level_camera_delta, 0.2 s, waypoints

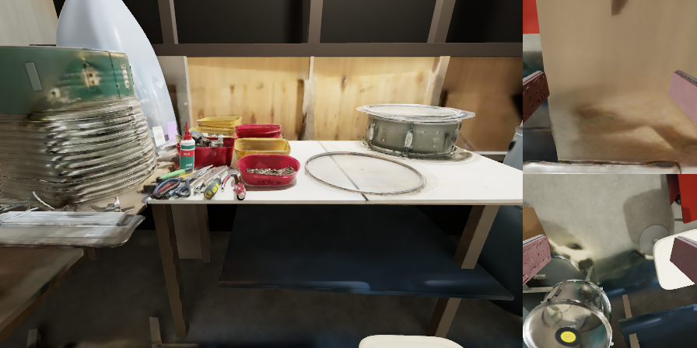R 722 165 15, -3 100 -7, -95 -1 32, 94. L -480 245 215, 2 100 -1, -100 2 1, 94. Base. Head 0 23. Camera 339, 0 38 93, 100 0 0

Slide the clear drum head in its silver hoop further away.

R500500500 L500500500500500500500 B509501512
